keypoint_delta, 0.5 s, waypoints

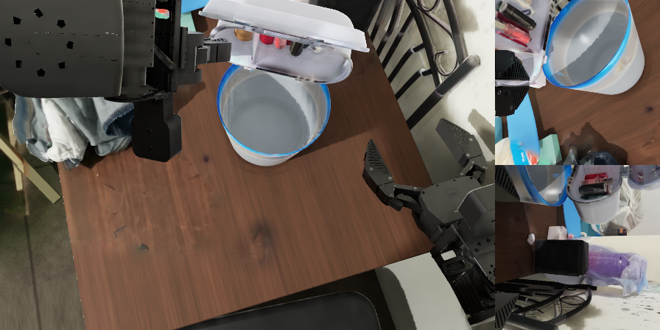R 229 635 261, -28 27 92, 96 0 29, 108. L -44 562 350, 34 77 54, -94 21 27, 7. Camera 777, 0 95 30, 100 0 0

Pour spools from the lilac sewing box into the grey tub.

L486536496552450526535456519
